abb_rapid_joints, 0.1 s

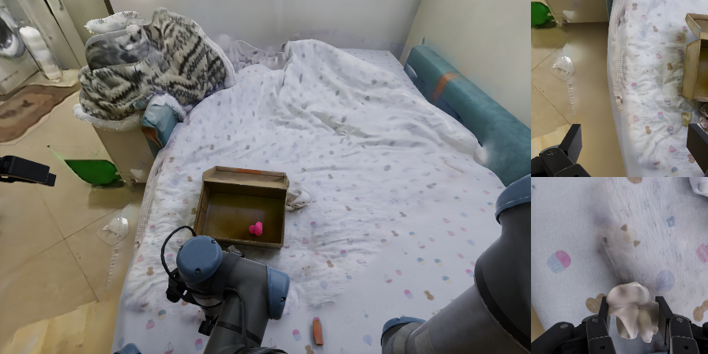R joints -19 -95 -130 -46 90 -2, 261 47 283, 0 0 -100, 95 -31 0, 41. L joints -46 -53 -110 -84 71 41, 371 353 664, 50 2 -87, -1 -100 -3, 88. Camera 67 -63 987, 69 -1 -72, -1 -100 0
T_ROB_R: MoveAbsJ [-19.3,-94.5,-129.6,-45.8,90.4,-2.1], vmax, fine, tool0;
T_ROB_R: g_MoveTo 40.9;
T_ROB_L: MoveAbsJ [-46.0,-52.5,-109.6,-84.4,70.6,40.6], vmax, fine, tool0;
T_ROB_L: g_MoveTo 87.6;

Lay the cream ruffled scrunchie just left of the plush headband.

T_ROB_R: MoveAbsJ [-19.3,-95.4,-130.0,-44.6,90.3,-2.1], vmax, fine, tool0;
T_ROB_R: g_MoveTo 0.9;
